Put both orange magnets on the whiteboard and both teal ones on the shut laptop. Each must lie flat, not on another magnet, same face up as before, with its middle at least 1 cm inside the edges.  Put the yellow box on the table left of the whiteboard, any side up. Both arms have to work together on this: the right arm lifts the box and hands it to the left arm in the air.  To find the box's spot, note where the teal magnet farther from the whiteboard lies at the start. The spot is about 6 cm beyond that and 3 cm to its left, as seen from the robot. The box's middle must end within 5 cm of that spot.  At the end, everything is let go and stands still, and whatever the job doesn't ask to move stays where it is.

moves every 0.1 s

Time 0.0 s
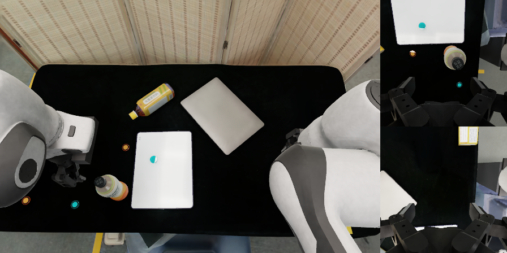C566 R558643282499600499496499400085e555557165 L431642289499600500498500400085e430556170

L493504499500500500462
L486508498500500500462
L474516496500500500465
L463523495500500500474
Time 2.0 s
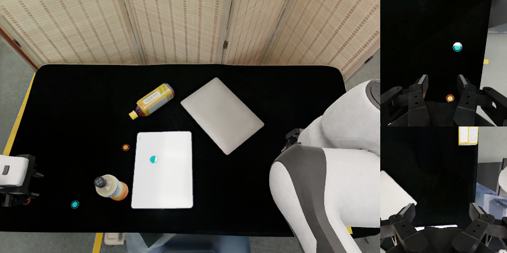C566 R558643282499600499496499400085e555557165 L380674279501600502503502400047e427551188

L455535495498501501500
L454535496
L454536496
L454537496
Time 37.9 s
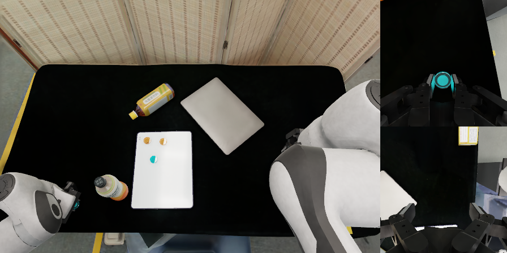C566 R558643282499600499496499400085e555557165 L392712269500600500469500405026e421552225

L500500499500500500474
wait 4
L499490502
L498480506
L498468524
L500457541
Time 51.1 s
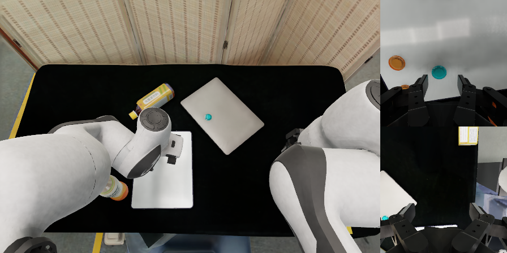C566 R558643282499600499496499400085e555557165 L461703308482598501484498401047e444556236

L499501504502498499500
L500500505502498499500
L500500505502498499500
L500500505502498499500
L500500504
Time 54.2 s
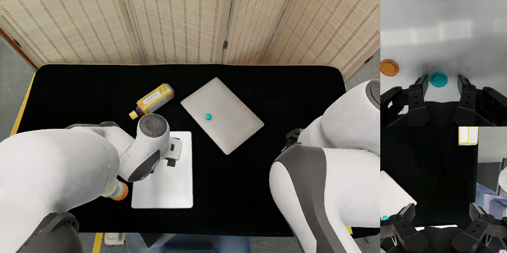C566 R558643282499600499496499400085e555557165 L461711309483599502485500401047e447559241

L500501507
L500502505
L499502503
hold
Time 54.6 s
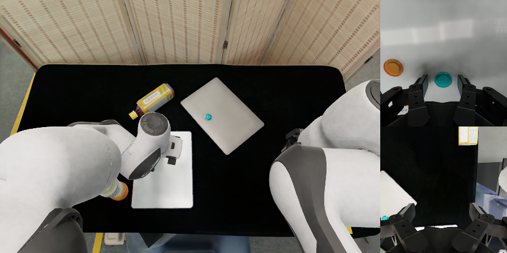C566 R558643282499600499496499400085e555557165 L461711311483598502485500401047e448559242

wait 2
L501499498
L501498498
L501498498
L501498498
L501498498
L501498498
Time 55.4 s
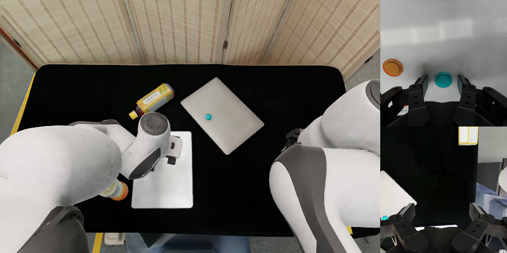C566 R558643282499600499496499400085e555557165 L461711311482598502485500401047e448560242

L500498499
L500498499
L499498499
L499498499
L499498499500500500460
L500499498500500500460
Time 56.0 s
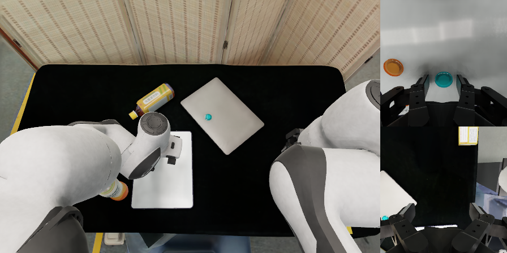C566 R558643282499600499496499400085e555557165 L461711311483598502485500401039e448559242

L500499498500500500460
L500500498500500500466
L499500498500500500474
L499500498500500500474
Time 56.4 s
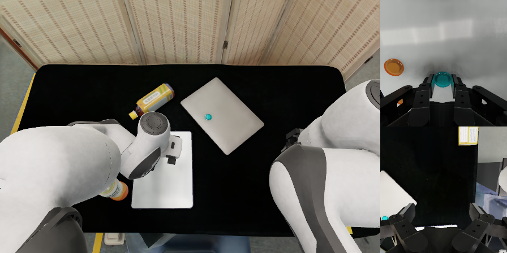C566 R558643282499600499496499400085e555557165 L461711311483598502485500401026e448559242

L499500498500500500474
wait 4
L503493502
L505487503
L516480507
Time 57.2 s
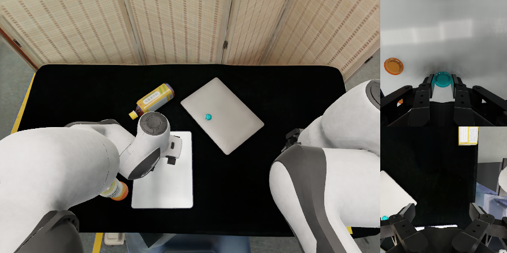C566 R558643282499600499496499400085e555557165 L461709310483598502485500401026e447559241

L527475512
L538475517
L546479520
L550485522
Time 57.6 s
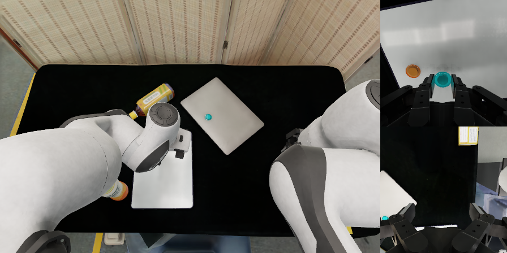C566 R558643282499600499496499400085e555557165 L469702314482598504485501401026e447557238

L551491522
L552497523
L552502524
L552507526
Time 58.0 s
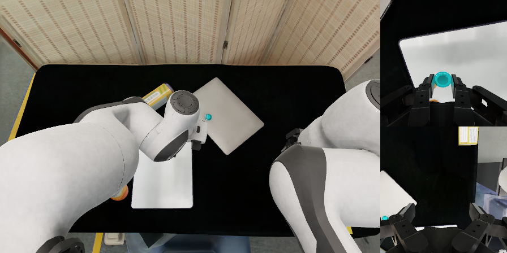C566 R558643282499600499496499400085e555557165 L482697320483598505484502401026e450558239

L553509526
L554511527
L555512527
L555513527
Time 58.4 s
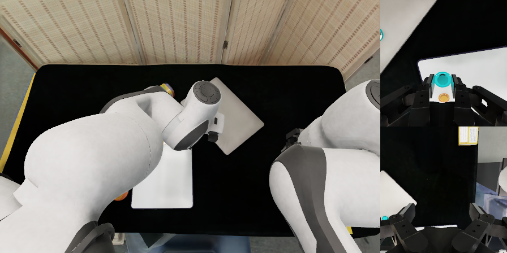C566 R558643282499600499496499400085e555557165 L495696326482598505485502401026e456563243

L555514526
L556516526
L556517526
L554519525
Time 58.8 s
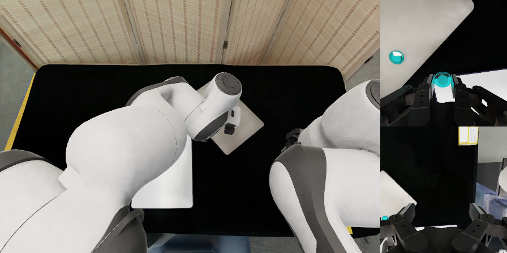C566 R558643282499600499496499400085e555557165 L507697332482598505485502401026e462569249

L550520523
L543520520
L537521517
L531520514
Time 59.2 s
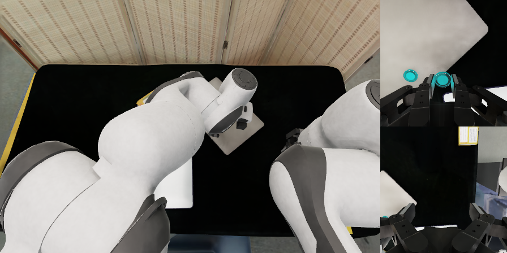C566 R558643282499600499496499400085e555557165 L517700337482598504485502401026e467575253

L528519512
L525517510
L520514507
L518514506
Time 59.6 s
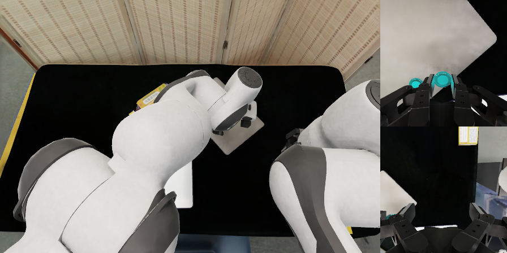C566 R558643282499600499496499400085e555557165 L520702340482598504485501401026e470579255

L517515504
L517516504
L516516503
L515516502
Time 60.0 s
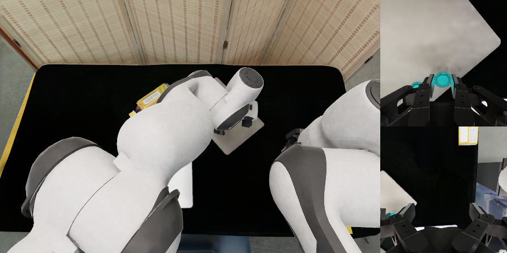C566 R558643282499600499496499400085e555557165 L521704341482598504485501401026e471580256

L514515502
L513513502
L513511502
L513510501
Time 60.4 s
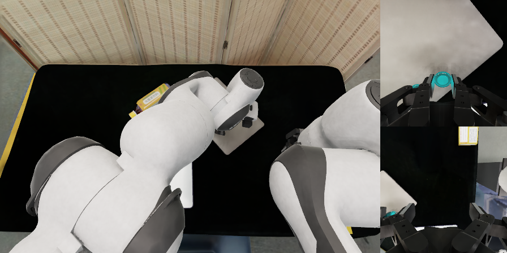C566 R558643282499600499496499400085e555557165 L522705341482598504485501401026e471582257

L512510501
L510509501
L507507502
L503504502
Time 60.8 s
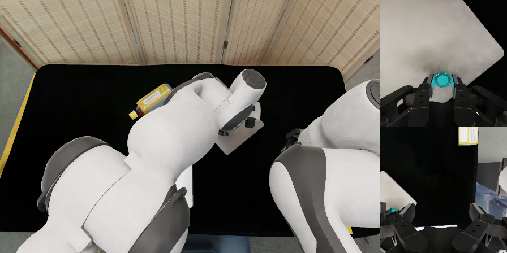C566 R558643282499600499496499400085e555557165 L525708341483598502486500401026e473584258

L500500502
L498498502
L497497501
L497497500
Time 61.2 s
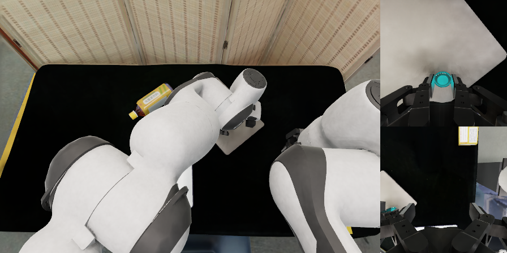C566 R558643282499600499496499400085e555557165 L525708341483598502486500401026e473585258

L497498499
L498498499
L499498498
L499498498
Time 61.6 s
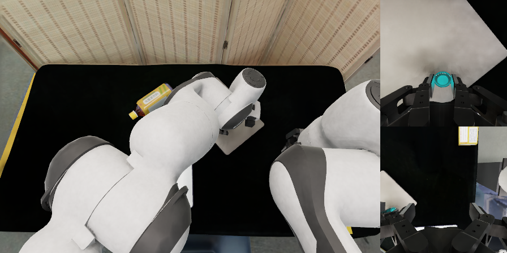C566 R558643282499600499496499400085e555557165 L525708342483598502485500401026e473585258

L499498498
L499498498
L499498498500500500521
L498498498500500500521
L498499498500500500521
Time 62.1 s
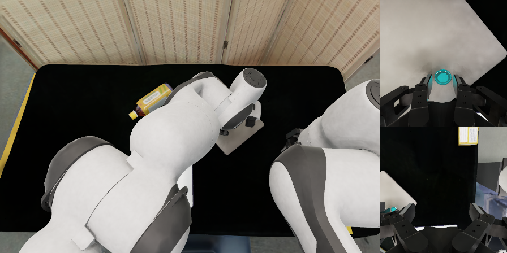C566 R558643282499600499496499400085e555557165 L525707342483598503485500401038e473585258

L498500498500500500513
L498500498
L499501498
hold
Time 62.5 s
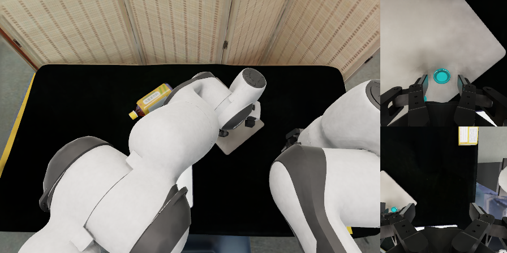C566 R558643282499600499496499400085e555557165 L525707341482598502485500401047e473584258

hold
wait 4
L500492500
L499484500
R506504497 L493472496500499499538
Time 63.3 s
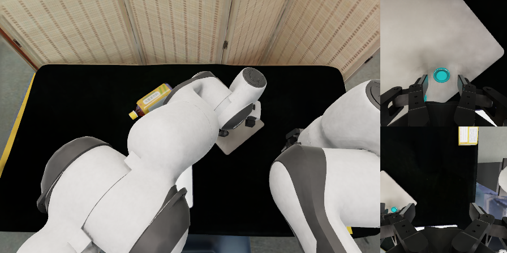C566 R558643282499600499496499400085e555557165 L525706341483598503485500401048e472583257

R513508494 L487462492500499499538
R524515489 L478459485499498496535
R534520485 L472459480498498493526
R540524483 L466463476498497489518
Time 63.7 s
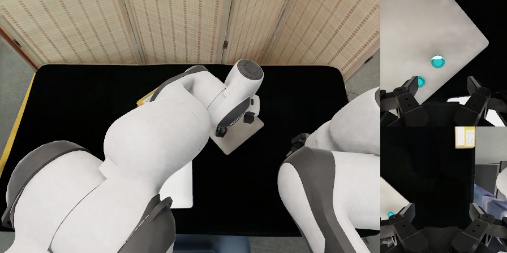C566 R563647280498600497495497400085e555557165 L521694339487599502487501401080e467575252

R542526482502498499500 L462467474498496486509
R541527481503498498500 L461472472498495483500
R539527481503497498500 L461475469498495482500
R538528481503497498500 L461477468499495481500
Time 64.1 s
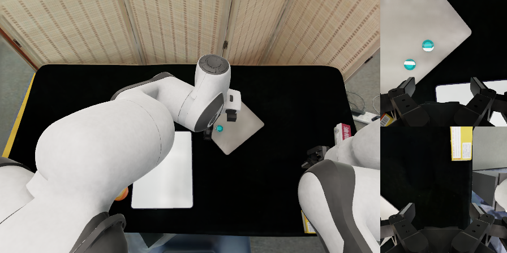C566 R575654275498600498495498400085e553558163 L510686332503600500493500400085e456563245

R537528481503497498500 L461478467499495481500
R537529482503498498500 L461480467499495481500
R537529482502498498500 L461480467500495482500
R535528483502498499500 L464482470501496484500
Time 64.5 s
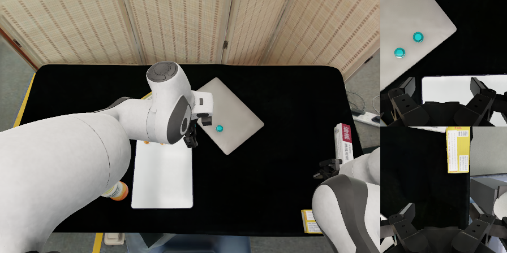C566 R585662269499600499495499400085e552558163 L499681324523597499500499400085e446556235

R531526485 L468484473501497488500
R527524488 L474487477501498490500
R523521490 L480489482502499493500
R520518492 L485491486502500495500
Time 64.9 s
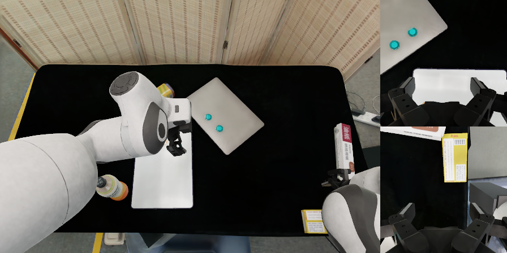C566 R592668266499600500495500400085e552558164 L491677317533594500503499400085e440552225

R517515494 L488493490502500497500
R515513495 L491494493
R513511496 L493496495501500498500
R512511497 L493496496
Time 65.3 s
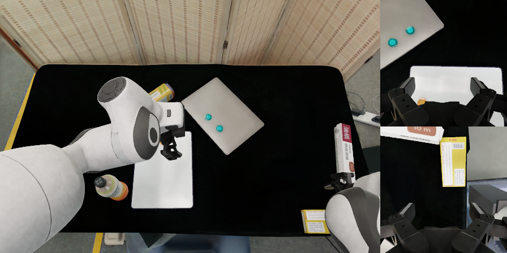C566 R595671264499600500495499400085e552557166 L488676314535594501503499400085e438550221

R512510497 L493497497
R512511496 L492496497
R511510496 L493496498
R509508497 L496497499
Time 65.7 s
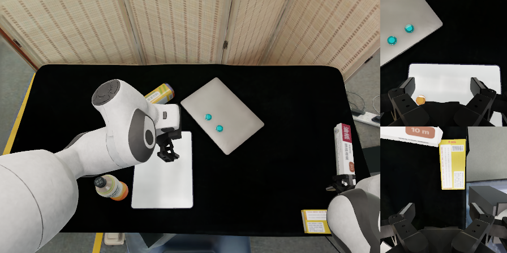C566 R597672263499600500495499400085e552556168 L486676312536593501504500400085e437550219

R508506498 L498497500
R507505499 L499498500
R506504500 L500498501
R505504499e504500500 L500499502
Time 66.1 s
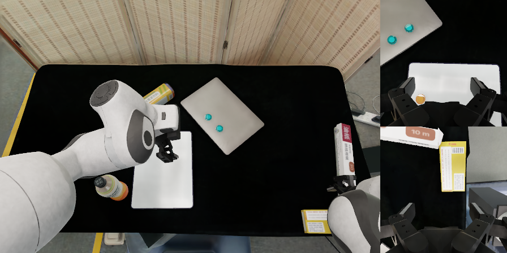C566 R598673263499600500496500400085e552556168 L485675312536593501504500400085e437550218

R503503499e504500499 L500499502
hold
R499500502 L502499500
R498499503 L503499500
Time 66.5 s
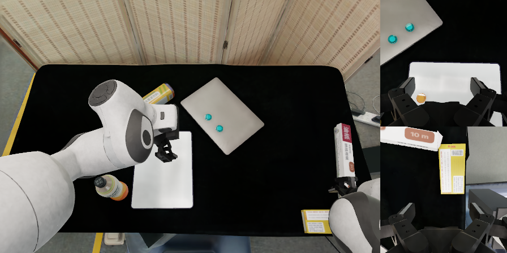C566 R599674263500600500497500400085e553556168 L485675312536593501503500400085e437550218

R497499502 L503499500
R498499502 L502499501
R499499501 L502499502
L501499502
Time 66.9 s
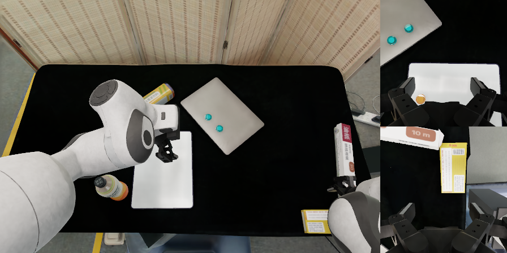C566 R598674263500600500498500400085e553556168 L485675312536593501503500400085e437550218

L501499502
hold
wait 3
R505504498
R509509496
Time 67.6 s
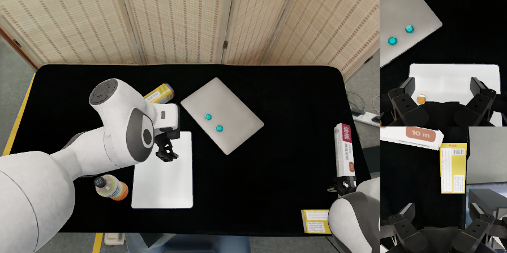C566 R599674263500600500498500400085e554556169 L486675312536593501503500400085e437550218

R517519492
R523527488500500499500
R527535485
R528540482499498500500
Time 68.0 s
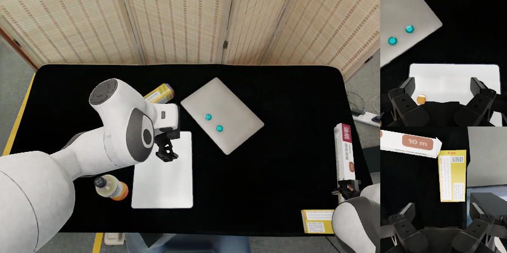C566 R605680261501600502496502400085e556554174 L486675312536593501503500400085e437550218

R528542482498497500500
R527543482498497500500
R524543484498497500500
R521540486498497500500
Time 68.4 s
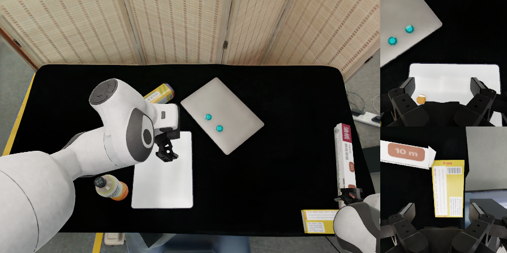C566 R611690258500600502497502400085e562551185 L486675312536593501503500400085e437550218

R518535488498497500500
R513524492
R510520495
R508517499
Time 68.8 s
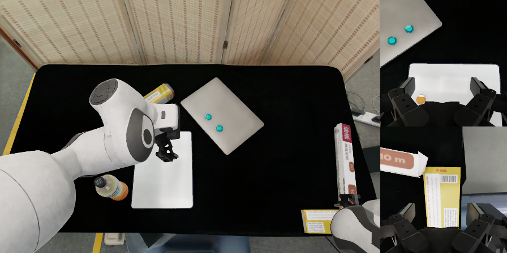C566 R614698255501600500499500400085e566549195 L486675312536593501503500400085e437550219

R507516500
R506516500
R506514499
R506513499
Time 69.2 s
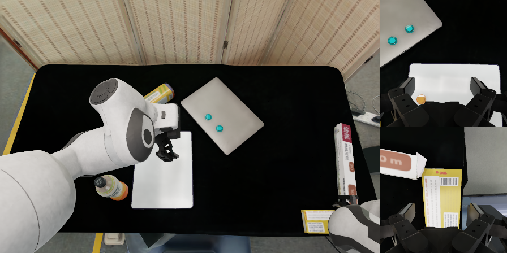C566 R615701255501600500499500400085e569550201 L486675312536593501503500400085e437550219

R505513500
R505513500
R504511500
R504509499
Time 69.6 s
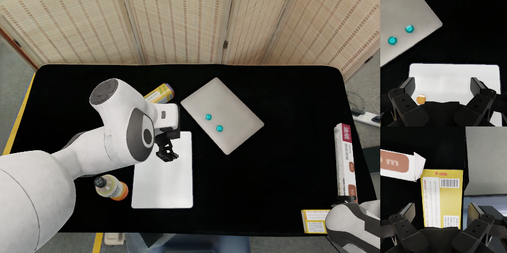C566 R615704255500600500499500400085e570550205 L486675312536593501503500400085e437550219

R504506499
R504504500
R504503500
R503502500
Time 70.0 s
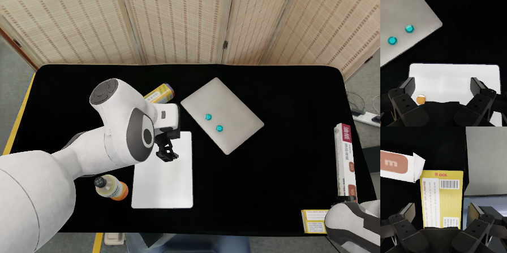C566 R616704255500600500499500400085e570550207 L486675312536593501503500400085e437550219

R503502500
R502502500
hold
hold
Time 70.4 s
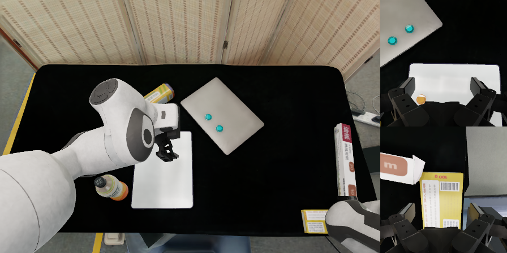C566 R617705255500600500500500400085e571550208 L486675312536593501503500400085e437550219

hold
hold
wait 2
R499503501
R499506501
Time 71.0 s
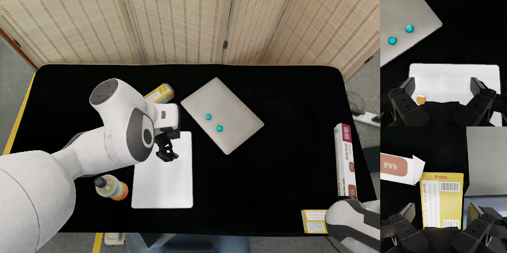C566 R617705255500600500499500400085e571550209 L486675312536593501503500400085e437550219

R499512501
R499516499
R500518498
R500517497
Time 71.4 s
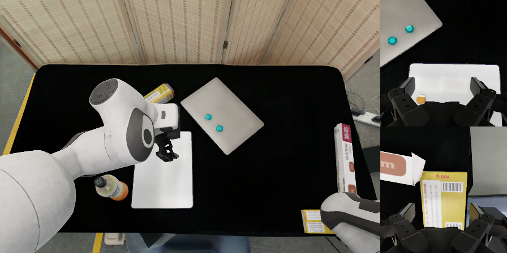C566 R616708256500600502499502400085e571551215 L486675312536593501503500400085e437550219

R501513497
R501512499
R501511500
R501511500
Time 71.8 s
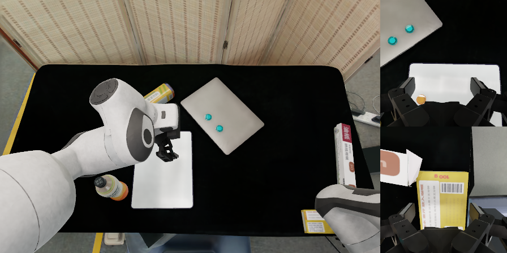C566 R616712255500600501499501400085e571553223 L486675312536593501503500400085e437550219

R502510499
R503507498
R504504498
R504502499
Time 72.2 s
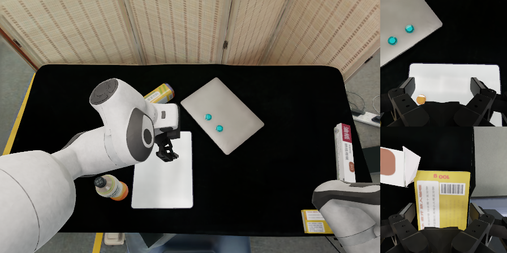C566 R616714255500600500500500400085e572554227 L486675312536593501503500400085e437550219

R503501499
R503500500
R502500499
hold
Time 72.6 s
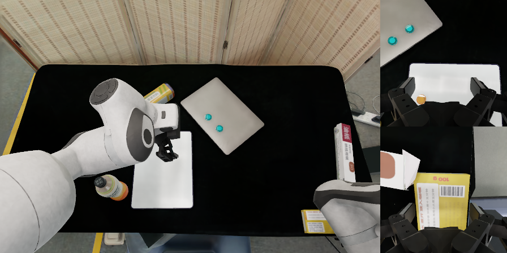C566 R616714255500600500500500400085e572554227 L486675312536593501503500400085e437550219

hold
hold
hold
hold
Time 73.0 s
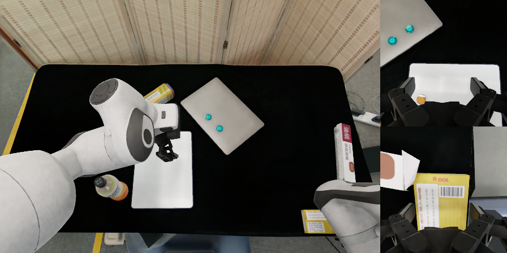C566 R616714255500600500500500400085e572554227 L486675312536593501503500400085e437550219

R499500500500501500460
R499500500500501500460
R500500500500501500460
R499500500500501500460
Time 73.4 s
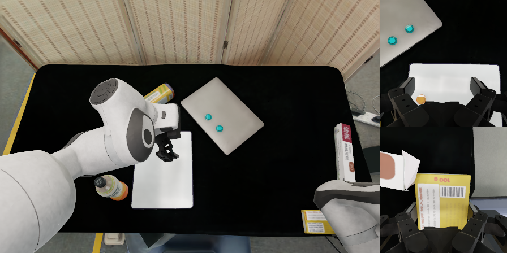C566 R616714255500600500500500400072e572554227 L486675312536593501503500400085e437550219

R499500500500501500460
R499500500500501500460
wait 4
R494499500
R488498500
R478497500
R467495500
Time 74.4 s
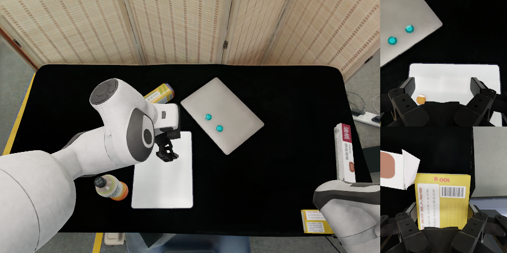C566 R616714255501600500499500400072e572554226 L486675312536593501503500400085e437550219

R463487502
R462479504
R461471511e493485424
R459464518503501502490e489487418
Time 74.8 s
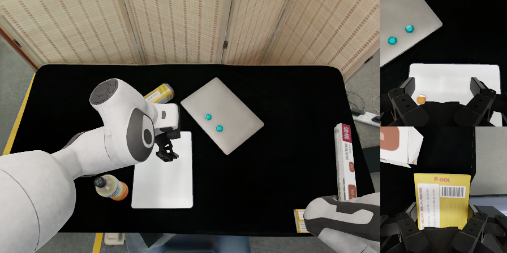C566 R608711256502600497501497400072e570552219 L486675312536593501503500400085e437550219

R455463525503502502490e485489424
R456464529504502502490
R456470530503502503490
R455476529502501504490
